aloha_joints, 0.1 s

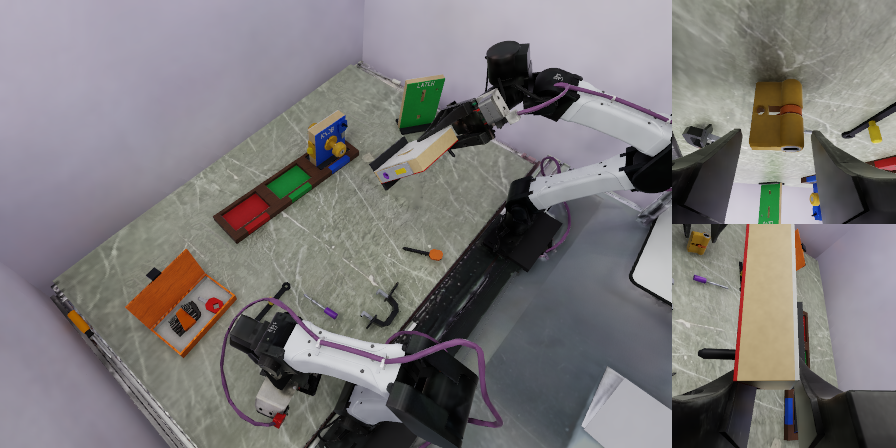R joints 19 49 58 -32 -55 -59, 198 -106 328, 23 95 -21, 78 -5 63, 30. L joints 17 65 36 -62 10 -95, 170 286 62, 6 -18 -98, 93 38 -1, 61. Camera -47 446 939, 36 -41 -84, -75 -67 0
[0.295, 1.136, 0.636, -1.075, 0.181, -1.664, 0.68, 0.335, 0.853, 1.005, -0.555, -0.957, -1.025, 0.33]

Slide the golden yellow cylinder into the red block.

[0.264, 1.152, 0.616, -1.026, 0.165, -1.678, 0.67, 0.335, 0.853, 1.005, -0.555, -0.957, -1.025, 0.00]
